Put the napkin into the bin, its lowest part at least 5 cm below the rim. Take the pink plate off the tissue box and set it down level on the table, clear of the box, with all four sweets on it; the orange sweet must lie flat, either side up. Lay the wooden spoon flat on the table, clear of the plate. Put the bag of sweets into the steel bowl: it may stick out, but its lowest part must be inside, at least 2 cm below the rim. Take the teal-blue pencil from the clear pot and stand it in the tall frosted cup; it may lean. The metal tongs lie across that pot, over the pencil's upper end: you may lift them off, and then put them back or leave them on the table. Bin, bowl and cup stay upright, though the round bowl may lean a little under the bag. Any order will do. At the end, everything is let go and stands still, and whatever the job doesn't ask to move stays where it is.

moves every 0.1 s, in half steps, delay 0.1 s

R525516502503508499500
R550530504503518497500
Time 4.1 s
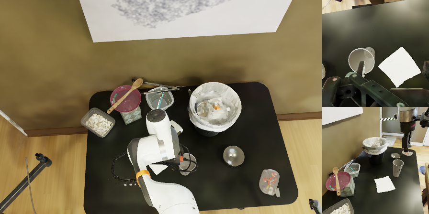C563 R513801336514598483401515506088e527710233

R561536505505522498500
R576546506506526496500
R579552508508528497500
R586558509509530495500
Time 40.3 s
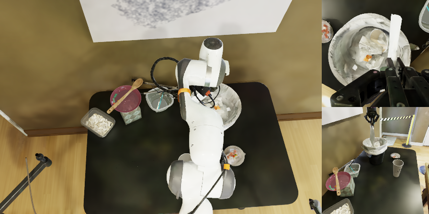C563 R557783417504600502434501575009e538722298

R556538531497492507492
R545532526499492508492
R543542527499492508492
R539550530501490507492
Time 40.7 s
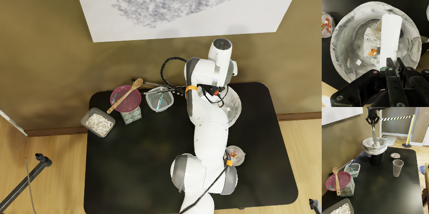C563 R567788420503600500433502575009e541726302

R544560534501490507492
R532550531503492508492
R527558529503492508492
R521566527504492506492
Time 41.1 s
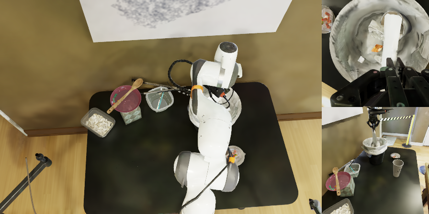C563 R574797422503600499432503574009e544730306

R520578524504492506492
R512566518504492506492
R506574511501492507492
R499576506501492507492
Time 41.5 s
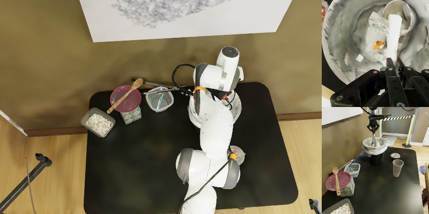C563 R578809425503600500431502573009e546733309

R496576505501492507492
R495572502504494506492
R493562501504494506492
R492550499504494506492
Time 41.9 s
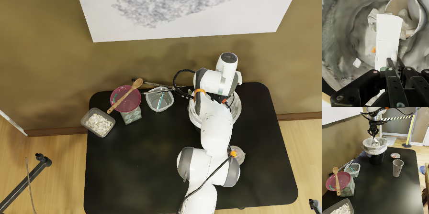C563 R579819426503600500431502572009e546735311

R493538497501494507492
R493530497501494507492
R492526499502494505492
R491524501504494506492
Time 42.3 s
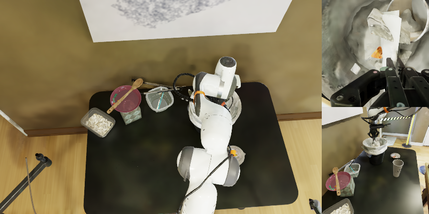C563 R579825426503600500430502572009e547736312

R491522501504494506492
R491522501502494505492
R492520499501496507492
R491514501501496507536
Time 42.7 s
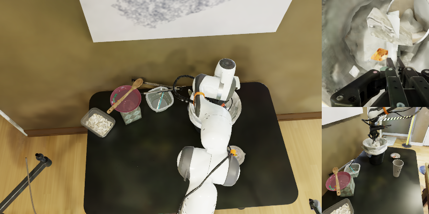C563 R579828426503600500430502571009e547737312

R491508501504496506536
R493504501504496506534
R491502501504496506524
R492502499502496505514
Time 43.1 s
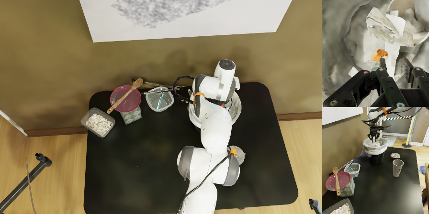C563 R579829426503600500430502571035e547737312

R493500497502496505505
R495498496
R497498497
R498496495
